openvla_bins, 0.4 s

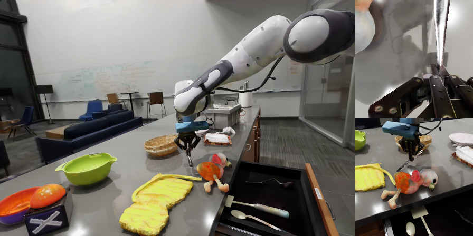R 52 174 826, 8 97 23, -99 10 -10, 7. Camera 404, -8 -97 -21

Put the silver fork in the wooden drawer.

128 129 128 128 128 128 1
